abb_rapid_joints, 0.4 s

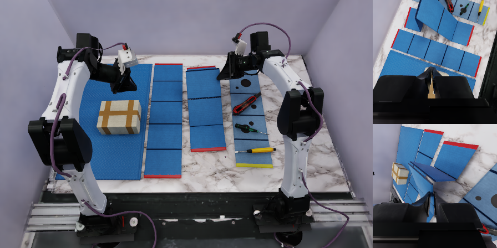R joints 5 133 118 -36 -42 6, 537 -142 131, 40 71 -58, 40 -70 -59, 8. L joints 0 113 111 -66 52 63, 434 201 214, 22 -78 -59, -96 -28 1, 0. Camera -94 40 851, 49 -3 -87, -6 -100 0
T_ROB_R: MoveAbsJ [5.2,132.7,117.9,-35.8,-42.0,5.6], vmax, fine, tool0;
T_ROB_R: g_MoveTo 8.4;
T_ROB_L: MoveAbsJ [0.4,113.5,111.3,-66.0,52.0,62.9], vmax, fine, tool0;
T_ROB_L: g_MoveTo 0.0;

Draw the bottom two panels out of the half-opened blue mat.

T_ROB_R: MoveAbsJ [5.8,122.5,98.8,-33.8,-42.6,7.5], vmax, fine, tool0;
T_ROB_R: g_MoveTo 0.0;
